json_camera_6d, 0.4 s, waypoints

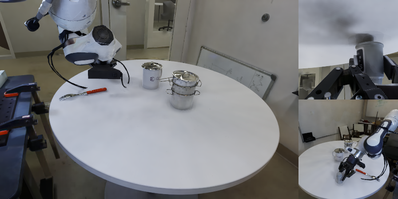R -238 -162 921, -25 15 96, -97 1 -26, 42. Camera 393, 6 -85 -52
{"arm": {"position": [-0.238, -0.162, 0.921], "rotation": [0.047, 0.988, -0.147, -0.967, 0.008, -0.255], "gripper": 0.042}}

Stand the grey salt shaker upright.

{"arm": {"position": [-0.219, -0.176, 0.938], "rotation": [0.080, 0.995, -0.066, -0.968, 0.062, -0.242], "gripper": 0.002}}
